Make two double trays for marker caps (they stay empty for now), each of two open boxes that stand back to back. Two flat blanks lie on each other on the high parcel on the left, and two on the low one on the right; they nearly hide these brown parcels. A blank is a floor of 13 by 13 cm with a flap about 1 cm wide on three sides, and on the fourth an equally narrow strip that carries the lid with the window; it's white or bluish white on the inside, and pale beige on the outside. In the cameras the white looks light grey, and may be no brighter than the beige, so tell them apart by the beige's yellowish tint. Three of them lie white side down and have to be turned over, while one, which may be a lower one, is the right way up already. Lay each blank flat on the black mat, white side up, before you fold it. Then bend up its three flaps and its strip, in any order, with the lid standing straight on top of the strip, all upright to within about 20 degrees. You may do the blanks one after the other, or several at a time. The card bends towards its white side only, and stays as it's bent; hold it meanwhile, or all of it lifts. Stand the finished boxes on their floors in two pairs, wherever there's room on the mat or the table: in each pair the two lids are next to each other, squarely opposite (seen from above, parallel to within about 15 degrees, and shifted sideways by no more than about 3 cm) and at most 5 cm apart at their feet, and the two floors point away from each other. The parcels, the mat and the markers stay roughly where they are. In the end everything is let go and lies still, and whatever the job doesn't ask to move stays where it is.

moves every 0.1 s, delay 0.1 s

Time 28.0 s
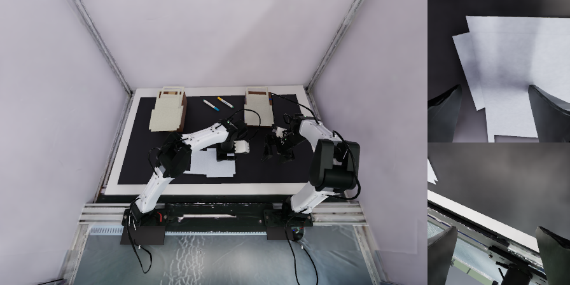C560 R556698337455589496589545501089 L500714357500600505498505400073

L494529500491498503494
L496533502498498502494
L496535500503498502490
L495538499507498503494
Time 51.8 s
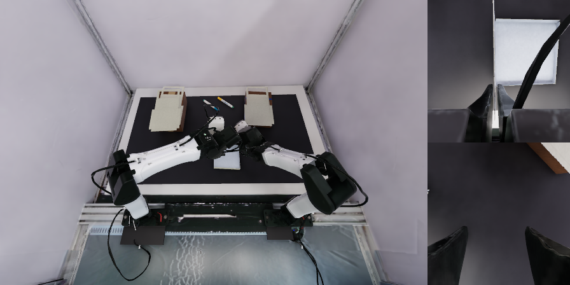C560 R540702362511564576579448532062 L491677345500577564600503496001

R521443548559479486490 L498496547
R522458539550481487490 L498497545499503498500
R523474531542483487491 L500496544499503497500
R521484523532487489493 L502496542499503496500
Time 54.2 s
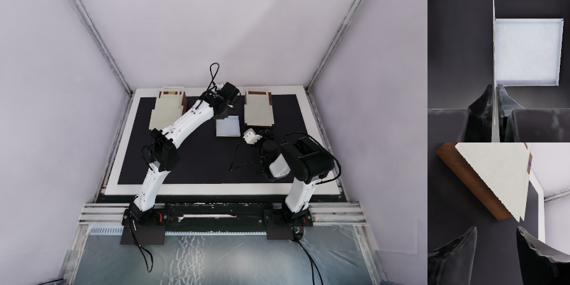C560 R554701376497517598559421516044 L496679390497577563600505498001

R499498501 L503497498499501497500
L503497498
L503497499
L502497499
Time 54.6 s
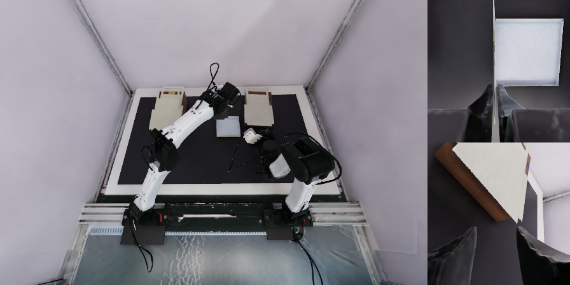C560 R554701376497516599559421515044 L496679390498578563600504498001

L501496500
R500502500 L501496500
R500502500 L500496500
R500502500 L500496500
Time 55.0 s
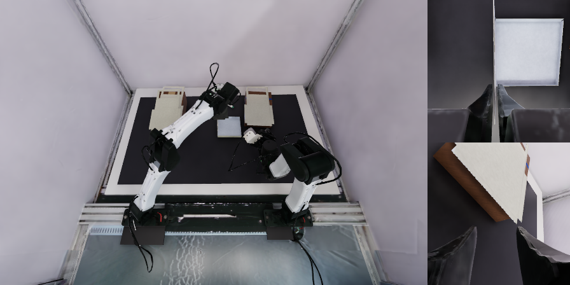C560 R554700376497516599559421515044 L497679390499578562600503497001

R500502499 L500496500
R501502499 L500496501
R501502499 L500496501
L500496501
L500496500
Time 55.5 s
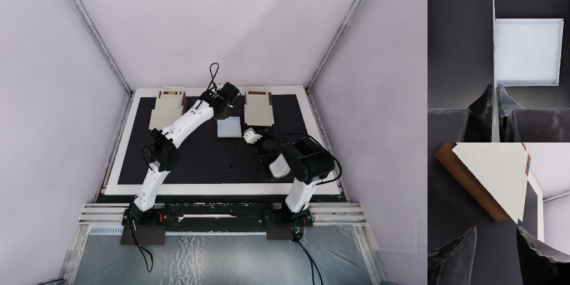C560 R554701376497517599559421515044 L497679390499578562600503497001

L500496500
L500496500
L500496501
L500497501
L500497501
L500497500
L500497500
R501501500500501498500 L500499501501499499490
R502500500500501496500 L501500502502499499499
R503500501500501492500 L501503502
R505500502500502489500 L501505502
R505501504500502487500 L499508501
R505502505500502485500 L498510500
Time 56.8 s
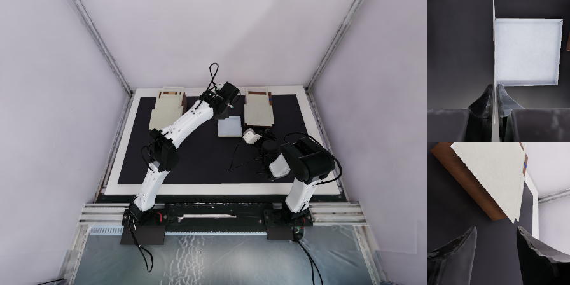C560 R555700376498516599554417515044 L497679390500578563600502497001

R503503506500502484500 L498510499
R502505506500502484500 L497509499500500501499
R502507505499502484500 L498506500500499501514
R502504505500502484500 L498505500500499501510
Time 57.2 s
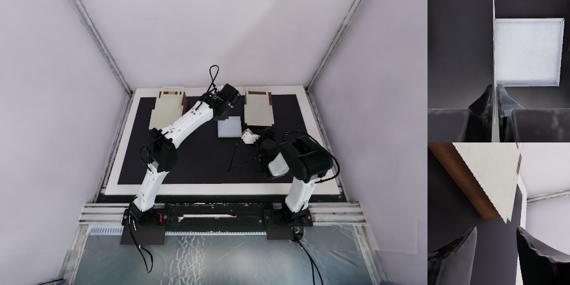C560 R556700377501517599542411515044 L497681390500578563600502497001

R502501506501502484500 L497503496500499501508
R502501506502502484500 L497501493
R501501506502501485500 L497498486
R502501506502501485500 L497494481500498501500
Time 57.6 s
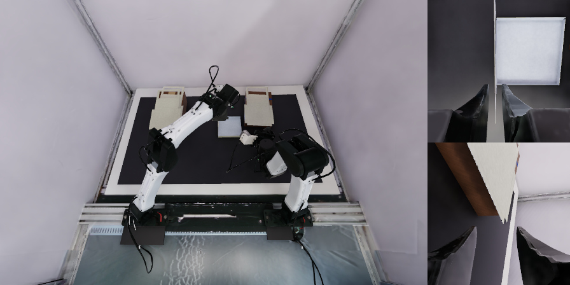C560 R557701378504517598530406515044 L497681390500578563600502498011

R501499507503501485500 L498490474500498502506
R501498507503502485500 L497489470500498502506
R500499507503502486500 L494493469499498503500
R500500506502502486500 L491497471497498504500
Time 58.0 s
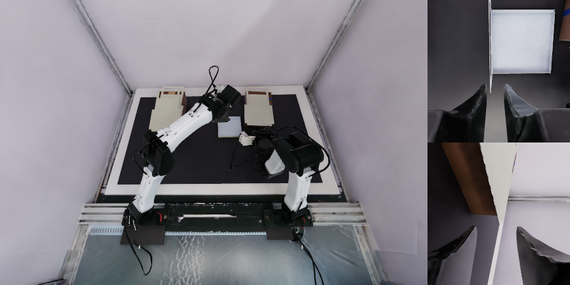C560 R558702380507517598515402515044 L498675383502577564600499497016

R500500507503501489500 L487496468497500505500
R500502508502501491500 L484494463496502505500
R500502509502501494500 L470495458495507506500
R500502510502501497500 L461491459495511504500
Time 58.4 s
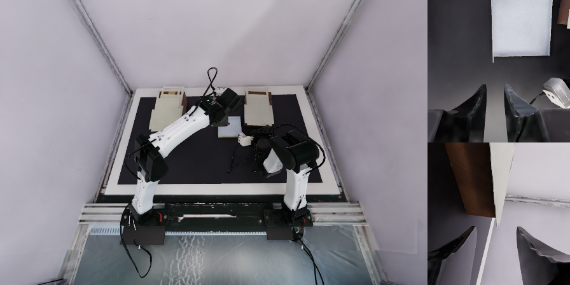C560 R558703381509516598504401515044 L497670373503577563600499495016

R501502511503501499500 L443496467493514504509
R501503511 L434501478492518503509
R501504511 L424508486491518504511
R502503511 L421515487490520505506
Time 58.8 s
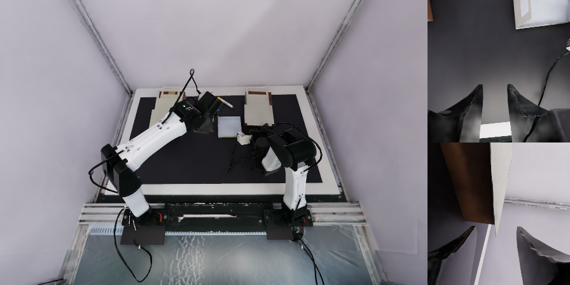C560 R558703384509514599502401514044 L482664363508580560599500486024

R503503512 L425517484489522505509
R503505512502500500500 L428517482488523504506
R502506512 L429517482488524503509
R502508512 L428518479487524503506
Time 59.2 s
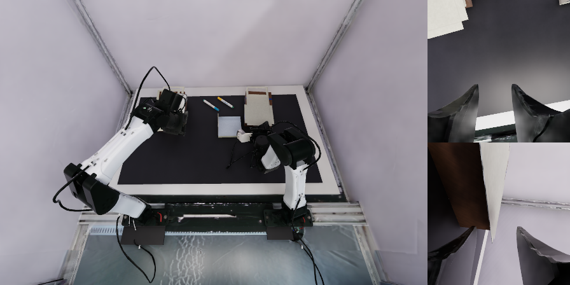C560 R558703387510512599502401512044 L451663360513584553597501474035

R501505511 L427520476486524503509
R501504511502500500500 L428520475486523503505
R501505508 L435520477486520502507
R501507506 L442519480487517500500
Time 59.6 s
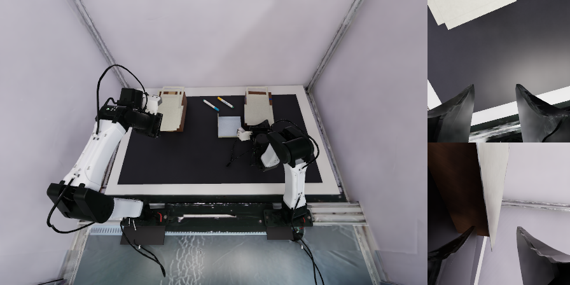C560 R559703390510511599502401511044 L424662358515587547593503464044

R501506504501500500491 L460517486489512499505
R501504504501500500491 L474514493491507497500
R501503503501500500494 L491512498493506497500
R501503503 L501513500493505496500
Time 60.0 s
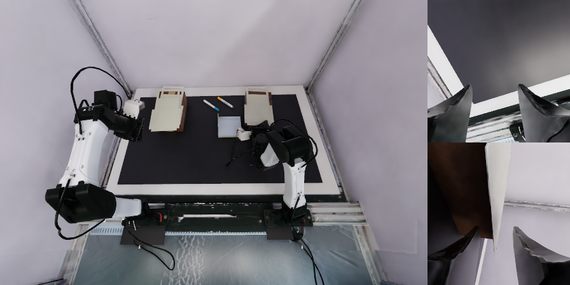C560 R559704391510512599502401512036 L408663354514590542592504460049

R501503502 L504514499493505496500
R501502502 L504514499493504496500
L504514500494503495500
R500498501 L504513500494503495500
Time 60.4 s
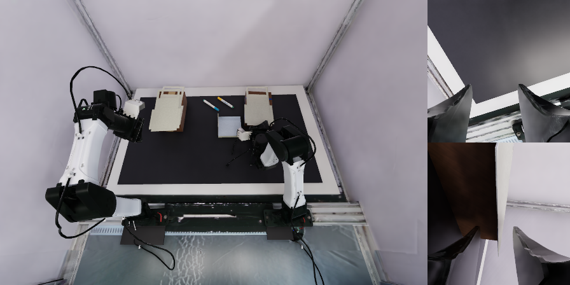C560 R559705391510512599502401511036 L408663354515590541591503458049

L504512500495502496500
L503508499496502497500
L503503499
L502501498
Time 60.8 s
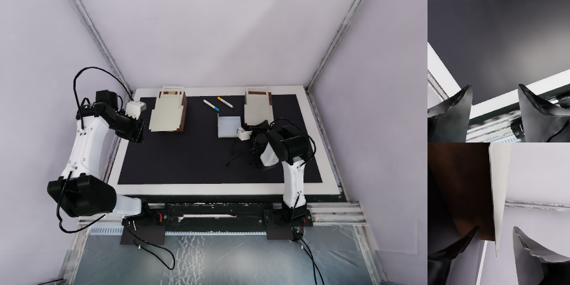C560 R559704391510511599502401511036 L409667355519591536590499456049

hold
hold
hold
R500498500500500500486
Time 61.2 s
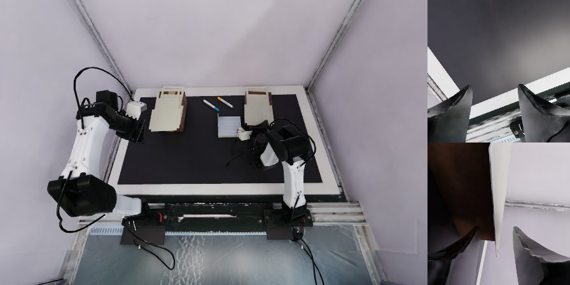C560 R559704391510511599502401511036 L410667354520591535590497456049

R500496500501500500486
R500490500503500500478
R500484500506500500488
R500480500507500500486
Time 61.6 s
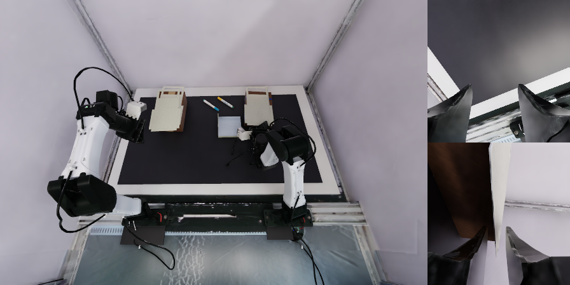C560 R559704391510510599502401510015 L410667354520591535590497456049

R500477499508500500493
R500472499508500499491
R500467499508500499500
R500461495509500500500
